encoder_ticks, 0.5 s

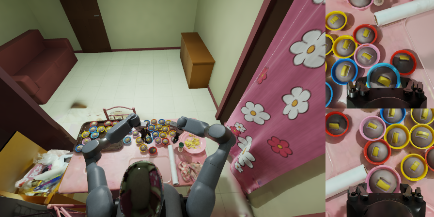R joints 53 57 -111 82 74 -34 -35, 546 -191 80, 7 15 -99, 93 -38 1, 71. L joints -20 -63 57 -65 -15 18 77, 555 46 85, -10 -33 -94, -95 31 0, 74. Camera -81 -64 1206, 67 -2 -74, -5 -100 -2
2649,2701,781,2985,2890,1661,1652,71,1817,1332,2699,1303,1876,2251,2920,74

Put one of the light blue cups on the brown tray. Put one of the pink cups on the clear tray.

2696,2695,801,3227,3142,1577,1959,68,1800,1487,2728,1283,1833,2218,2904,71
